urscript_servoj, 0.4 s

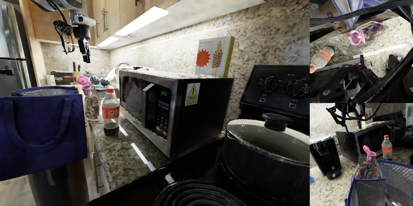R joints 11 24 29 -68 -19 87 69, 585 312 327, 4 -13 -99, 52 85 -9, 54. Camera 311 -464 316, 71 65 -28, 69 -73 5
servoj([0.1867, 0.4161, 0.4990, -1.1950, -0.3307, 1.5241, 1.2057])
rq_move(97)

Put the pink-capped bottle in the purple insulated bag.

servoj([0.2276, 0.4864, 0.5152, -1.1272, -0.3716, 1.3832, 1.0314])
rq_move(99)
